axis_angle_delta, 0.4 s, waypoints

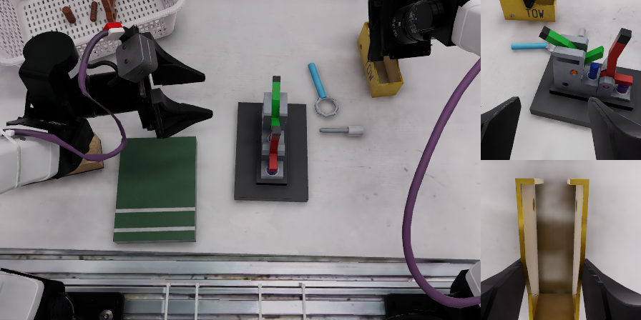R 453 -237 53, 53 7 -84, 13 -99 0, 45. L 308 82 152, 21 -97 -7, -98 -22 0, 60. Camera -3 17 690, 36 1 -93, 1 -100 -1

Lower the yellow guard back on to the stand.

right position: -0.7 0.9 3.0; rotation: -0.05 -0.95 0.31 0.2; gripper: 3.0
left position: 0.0 0.0 0.0; rotation: 0.20 0.98 -0.07 0.1; gripper: 6.0
